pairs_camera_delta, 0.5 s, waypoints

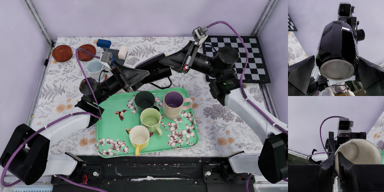R 64 -119 725, -92 -38 8, 6 8 100, 7. L 4 -73 766, 82 -57 1, -6 -10 -99, 85. Camera 948, -3 -51 -86

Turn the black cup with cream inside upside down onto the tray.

R: position x=+0 y=+0 z=-1 rotation rx=-0.4 ry=+0.1 rz=-0.3 grip=-7 | L: position x=+9 y=-2 z=-8 rotation rx=+2.0 ry=-0.1 rz=-1.2 grip=+1
